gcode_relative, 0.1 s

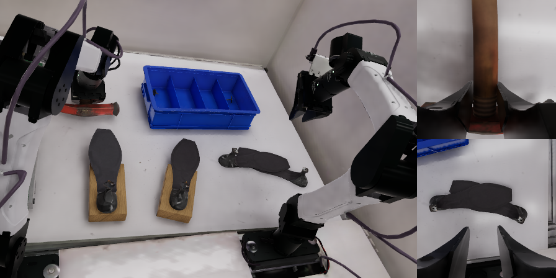R 270 -380 205, 47 -8 -88, -16 -99 0, 36. L 462 148 40, 58 9 -81, 8 -100 -5, 27. Camera -267 192 715, 61 -39 -69, -25 -92 30

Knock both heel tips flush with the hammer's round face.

T1 G91 G1 X0.0 Y0.0 Z0.0 A0.0 B0.0 C0.0 S36.0
T2 G91 G1 X0.1 Y0.2 Z-3.1 A0.0 B0.0 C0.0 S0.0
